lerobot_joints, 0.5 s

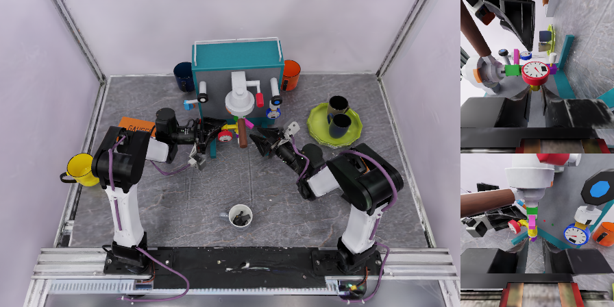R joints 27 106 28 86 -19 1, 362 -49 149, 68 72 15, 73 -68 0, 30. L joints -12 118 52 53 76 104, 402 59 131, 3 -100 -5, 2 5 -100, 20. Camera -162 11 952, 49 3 -87, 1 -100 -2
{"right_j1.pos": 27.5, "right_j2.pos": 106.4, "right_j3.pos": 28.4, "right_j4.pos": 86.1, "right_j5.pos": -18.9, "right_j6.pos": 1.5, "right_grip.pos": 35, "left_j1.pos": -12.1, "left_j2.pos": 118.1, "left_j3.pos": 51.8, "left_j4.pos": 53.4, "left_j5.pos": 76.0, "left_j6.pos": 104.4, "left_grip.pos": 23}

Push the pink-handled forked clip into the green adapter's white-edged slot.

{"right_j1.pos": 28.6, "right_j2.pos": 108.3, "right_j3.pos": 34.2, "right_j4.pos": 87.0, "right_j5.pos": -19.6, "right_j6.pos": 2.3, "right_grip.pos": 36, "left_j1.pos": -11.9, "left_j2.pos": 118.5, "left_j3.pos": 52.1, "left_j4.pos": 52.3, "left_j5.pos": 76.5, "left_j6.pos": 105.0, "left_grip.pos": 0}
